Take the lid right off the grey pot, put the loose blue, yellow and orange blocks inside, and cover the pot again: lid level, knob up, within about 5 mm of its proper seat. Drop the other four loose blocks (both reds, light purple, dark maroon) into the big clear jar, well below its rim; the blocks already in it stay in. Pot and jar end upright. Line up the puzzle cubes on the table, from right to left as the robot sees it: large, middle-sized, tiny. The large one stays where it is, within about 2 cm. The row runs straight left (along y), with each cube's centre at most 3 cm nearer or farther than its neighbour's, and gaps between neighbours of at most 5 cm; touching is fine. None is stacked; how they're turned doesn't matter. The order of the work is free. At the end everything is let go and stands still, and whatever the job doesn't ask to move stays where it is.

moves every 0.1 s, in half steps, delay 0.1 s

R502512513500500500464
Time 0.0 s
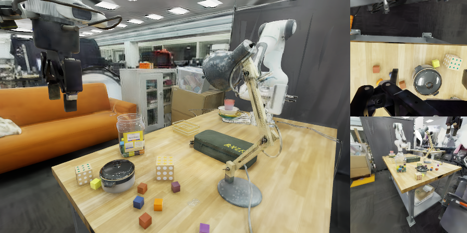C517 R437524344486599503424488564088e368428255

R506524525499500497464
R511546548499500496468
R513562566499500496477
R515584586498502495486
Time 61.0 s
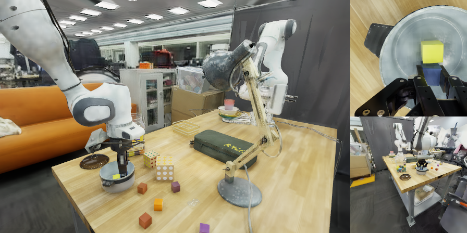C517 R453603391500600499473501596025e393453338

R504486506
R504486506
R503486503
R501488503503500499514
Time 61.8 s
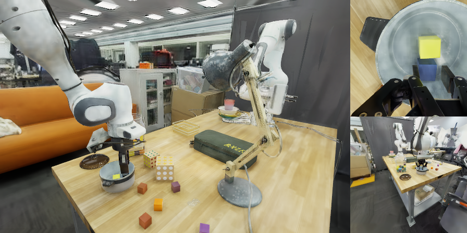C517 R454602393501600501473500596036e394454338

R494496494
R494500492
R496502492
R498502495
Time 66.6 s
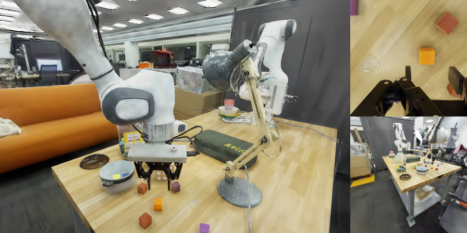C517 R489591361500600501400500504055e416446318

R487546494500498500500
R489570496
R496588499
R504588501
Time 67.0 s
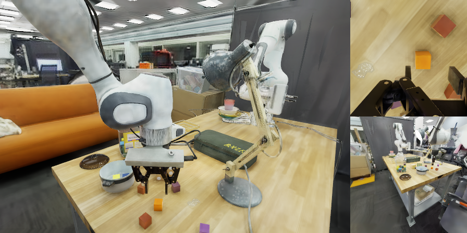C517 R487595360499600500400499503055e417447319

R509580503
R513556506
R517534512
R517520512
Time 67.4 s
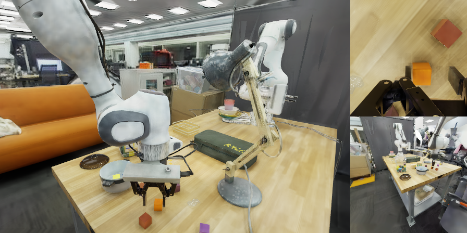C517 R486605359499600498400499504055e420452322

R517512512505498498500
R515512512505498498460
R513512511505496498460
R510514508503496499460
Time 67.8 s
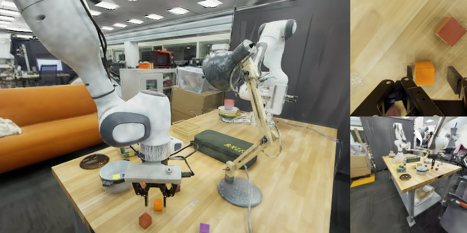C517 R487605360500600500400500503042e421453323

R507512505503498499460
R504508501500500500467
R502504501500500500475
R500504500500500500475
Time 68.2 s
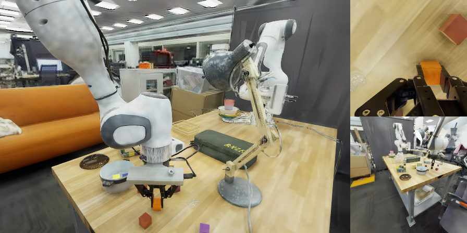C517 R488606361500600501400500503026e421453323

R500504500500500500475
R498504499
R498504499
R498504499
R498504499
R498504499
R498504499
R498504499
R498504499
R498504499
R498504499
R498504499
R498504499
R498504499
R498504499
R498504499
R498504499
R498504499
R498486499
R498466499
R488436504500494500490
R478406509498490499490
R442386526497482501490
R405374537497478501490
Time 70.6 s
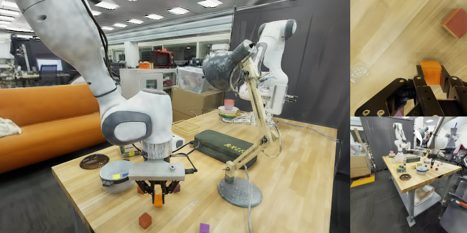C517 R488602363501600502400501500026e420452322

R365386546497478503490
R341402548495478502490
R339428543495478502490
R344448539496480501490
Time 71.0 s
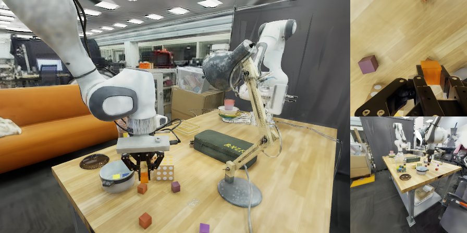C517 R470589377501600502401501484026e409443320

R365472529496484501490
R386490522496486501490
R421518508496490499490
R449542499497492497490
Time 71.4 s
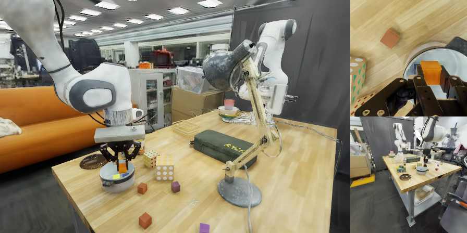C517 R453589384499600502403499475026e403441320

R476560490
R490570486
R496560488
R501544492
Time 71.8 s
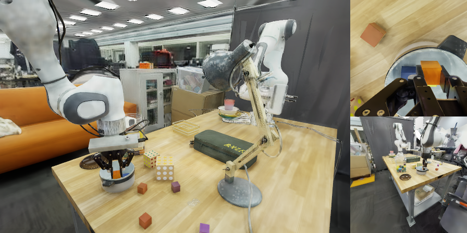C517 R449598384500600501404500472026e403444325

R503520499
R504500501
R503488503
R502488501
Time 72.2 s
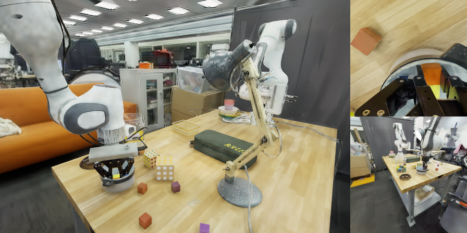C517 R449604383500600500404500472026e405448328

R500488500
R498488499
R498488499500502500514
R499488497499502502511
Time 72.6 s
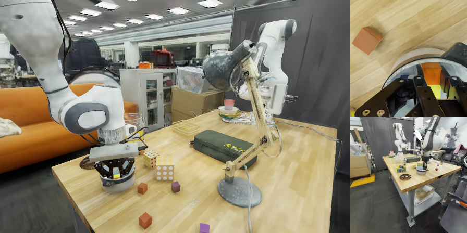C517 R449603383501600500404501472026e405448328

R499488497499502502511
R497490497
R495490496
R493494495
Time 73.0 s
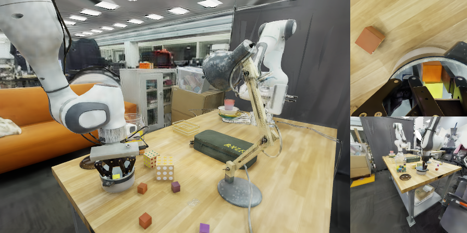C517 R450603384501600501404501473037e405447328

R493496495
R495498496
R498500495
R498502495
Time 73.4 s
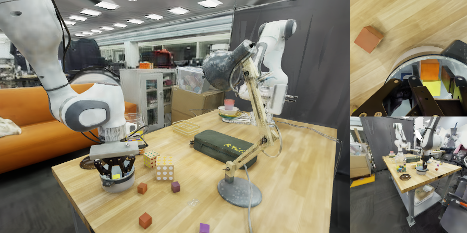C517 R449602384500600500404500473037e405447327

R499502496
hold
hold
hold
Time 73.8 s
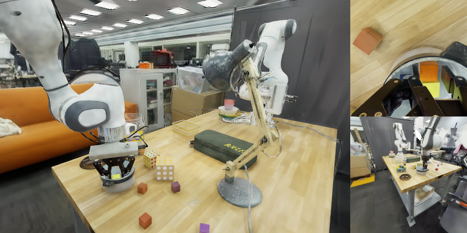C517 R449602383500600500404499473037e405446327

hold
R500478500
R500458500
R497430503501504498500
R492408504501508498500
R473408522499516497516
R453418539498522499516
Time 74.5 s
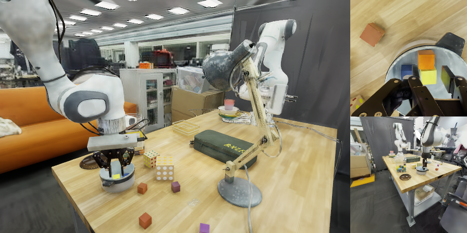C517 R448594385499600501403499476038e402442323

R424438567496530499512
R406454586497536497500
R398472604497540497500
R398484615497542497500
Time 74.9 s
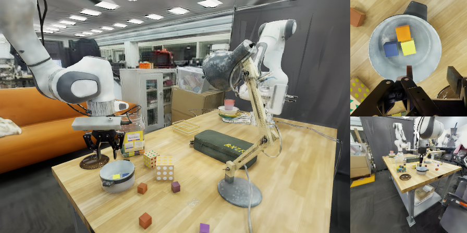C517 R436583395498600502400498492052e395438319

R404496617495544496500
R412506618495544496500
R428522610495538496500
R438532604496534494500
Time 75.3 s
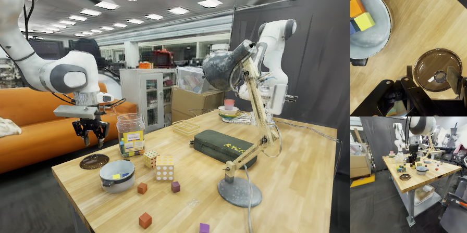C517 R417579410497600502401497515052e388439323

R457544587496528494500
R468550574496524494500
R489542551496516494500
R503532535495510496500
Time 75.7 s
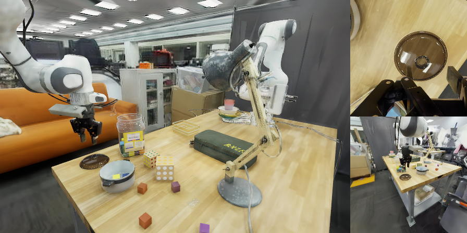C517 R408582421498600502404498529052e385443330

R511522523495504496500
R513514517
R509512516
R507512515
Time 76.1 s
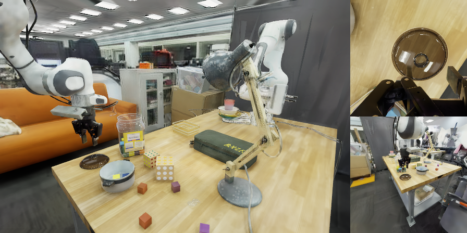C517 R408584423499600501405498531052e384446332

R504514512
R501512509
R500508506
hold
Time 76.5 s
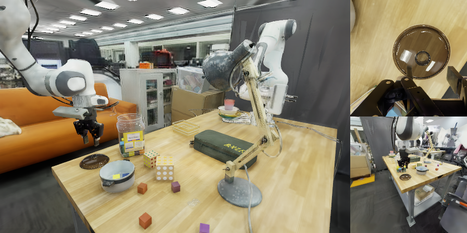C517 R408586424500600500405500531052e384447334

hold
R501496498
R499496496
R498496495
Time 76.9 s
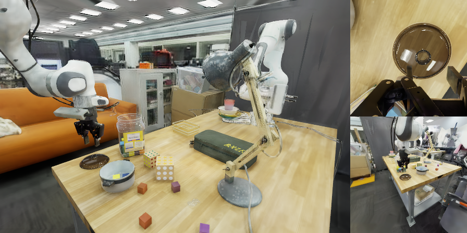C517 R409586425500600500405500531052e383448335

R498496495
R498498495
R498498495
R498496495
R498498495
R499522496
R499548496
R499572497
R501590503
R501590509
R502580511
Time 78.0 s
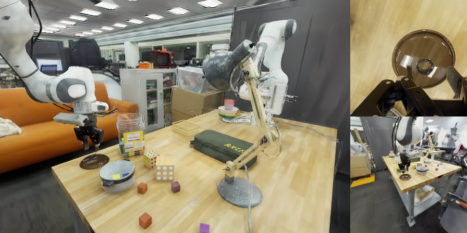C517 R408595422500600498405501533052e383452338

R505554517
R505532521506498500500
R505516523506498502500
R503510522506496502500
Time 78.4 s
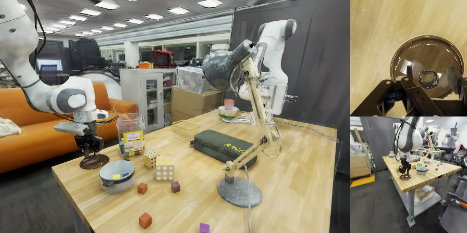C517 R408601421501600498406501533052e383455341

R503510522506496502500
R502512520506496502500
R503512516504498501460
R503512510502498501460
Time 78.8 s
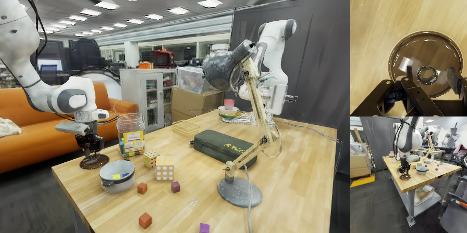C517 R408601423500600500405500532050e384455341

R502508507500498500460
R501504504500500500461
R499500502500500500470
R498500499500500500470
